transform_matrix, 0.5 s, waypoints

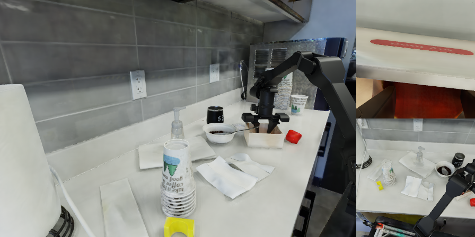R 378 -228 28, 0 1 -100, -68 -74 -1, 42. Camera -9 547 367, 75 -58 -31, -62 -79 -4
matrix: 0.735 -0.678 0.003 0.378 -0.678 -0.735 0.008 -0.228 -0.003 -0.008 -1.000 0.028; gripper: 0.042

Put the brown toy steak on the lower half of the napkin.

matrix: 0.728 -0.685 -0.005 0.372 -0.685 -0.728 0.015 -0.214 -0.013 -0.008 -1.000 0.034; gripper: 0.056
